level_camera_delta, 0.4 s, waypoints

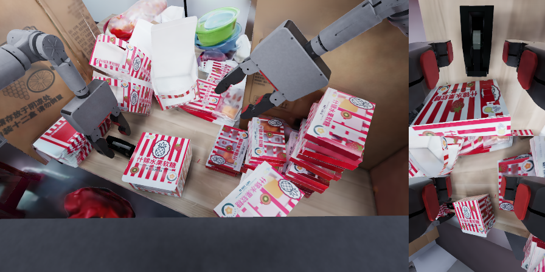R 95 488 495, -50 82 27, 71 57 -40, 106. L -396 720 475, 1 100 0, 40 -1 92, 106. Base. Head 0 54. Camera 801, -1 82 58, 100 1 0

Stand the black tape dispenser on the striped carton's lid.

R500500500 L500547500500499500500 E500499
